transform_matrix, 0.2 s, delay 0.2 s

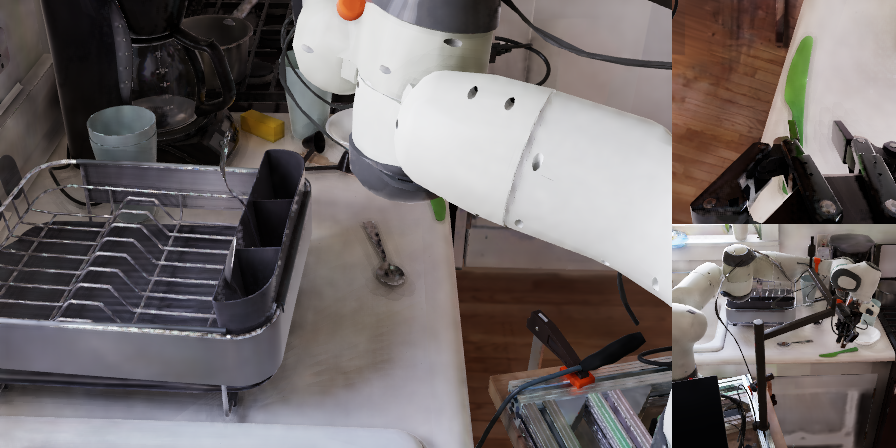R 640 74 40, -29 -1 -96, -5 100 0, 36. Camera -437 420 669, 82 -17 -55, -20 -98 0
matrix: -0.957 -0.047 -0.286 0.640 -0.046 0.999 -0.011 0.074 0.286 0.003 -0.958 0.040; gripper: 0.036

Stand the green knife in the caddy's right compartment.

matrix: -0.971 0.016 -0.238 0.654 0.016 1.000 0.001 0.062 0.238 -0.003 -0.971 0.040
